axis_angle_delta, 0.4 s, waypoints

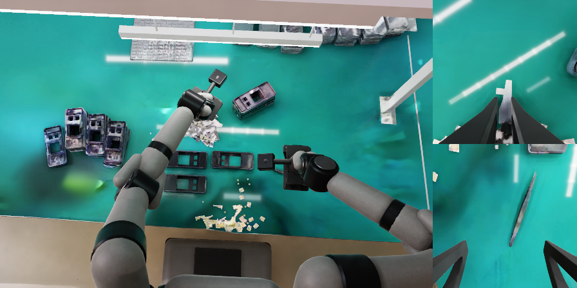R 344 -175 115, -1 10 -99, 100 1 -1, 75. L 580 64 13, 38 -21 -90, -50 -87 0, 13. Camera 76 19 1169, 31 1 -95, 7 -100 1

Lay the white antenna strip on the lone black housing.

right position: -0.4 -0.8 0.5; rotation: -0.74 -0.63 0.24 0.6; gripper: 7.6
left gripper: 0.9
